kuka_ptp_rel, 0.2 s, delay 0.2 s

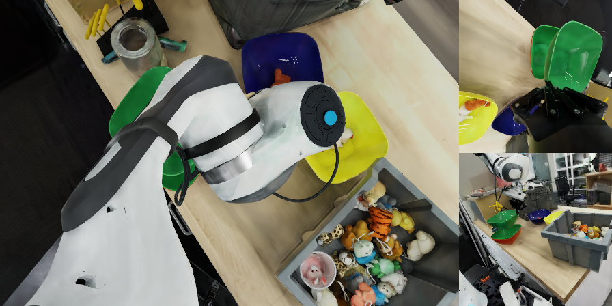R joints -20 8 22 -126 29 128 -27, 533 93 199, -4 42 -91, -14 90 42, 3. Camera 394 -31 863, 15 11 -98, 58 -82 0

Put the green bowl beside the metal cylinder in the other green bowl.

PTP_REL {A1 0.25, A2 2.36, A3 0.01, A4 -0.70, A5 0.15, A6 2.89, A7 -1.02}
GRIP(0.0)
